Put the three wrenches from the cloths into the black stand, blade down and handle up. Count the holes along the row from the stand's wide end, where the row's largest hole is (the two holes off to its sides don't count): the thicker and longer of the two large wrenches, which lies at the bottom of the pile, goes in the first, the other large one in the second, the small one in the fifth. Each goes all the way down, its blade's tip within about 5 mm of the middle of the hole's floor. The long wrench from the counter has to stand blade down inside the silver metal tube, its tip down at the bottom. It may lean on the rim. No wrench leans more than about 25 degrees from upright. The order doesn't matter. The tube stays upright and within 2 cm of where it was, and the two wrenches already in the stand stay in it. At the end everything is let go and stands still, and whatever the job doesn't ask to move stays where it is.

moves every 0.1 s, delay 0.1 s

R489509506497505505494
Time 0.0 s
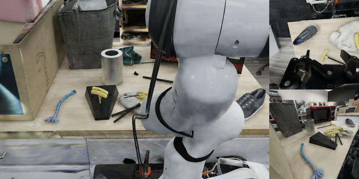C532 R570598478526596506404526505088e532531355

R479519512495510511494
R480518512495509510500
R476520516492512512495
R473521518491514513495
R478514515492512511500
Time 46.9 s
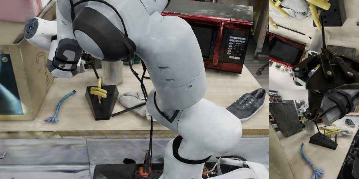C532 R455626507538565565408532522012e496534379

R494507504
R493507505
R492506505
R492505506
R491504506
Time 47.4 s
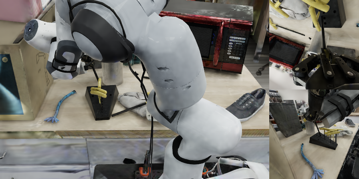C532 R455627507539566565408532522012e495535378

R492504506
R492505506
R493505505
R494506505
R494506505
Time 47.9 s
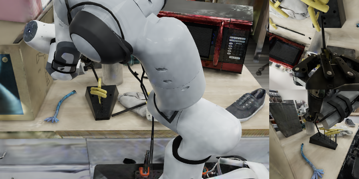C532 R455628507539565565408533522012e495535378

R494506505
R494506505
R494506505
R494506505
R495506503
R495505501
R496505498
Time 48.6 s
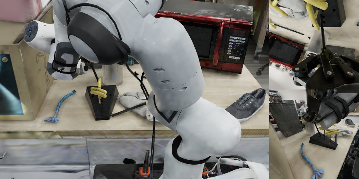C532 R454628509538565566408532522013e493536379

R496504497
R497504496
R498504497
R499503497
R499503497
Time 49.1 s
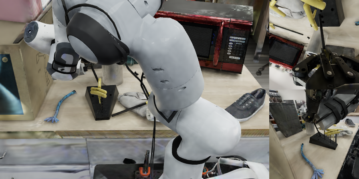C532 R454628509538565566408531522013e493536379

R499503497
R499503497
R499503497
R499503497
R500503497
R500503497
R501503497
R501503497
R501503497
R508502495501500506490
R515501493503500513490
R523501491505500518490
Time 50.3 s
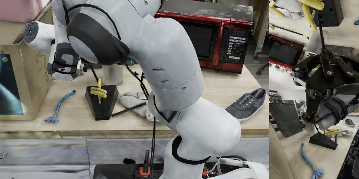C532 R454628509536565567407528523013e494536378

R527503488505499521490
R521505489504499515490
R520510486504500512490
R517514485504500510490
R516516484504500509490
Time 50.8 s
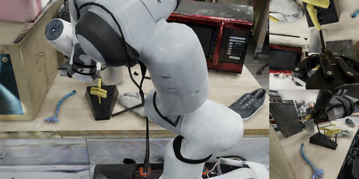C532 R460627508521567571403506523014e499534372

R514519484502500506490
R512523485
R510526485
R509528486497500500490
R508531486496500500490
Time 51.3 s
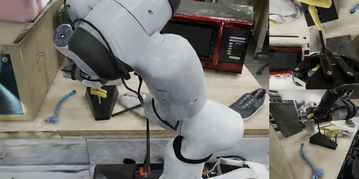C532 R462626508516563576403497523014e496537367

R508534486495500499490
R508534486494500499490
R507533485494500499490
R507533484493500499490
R507533483493500499490
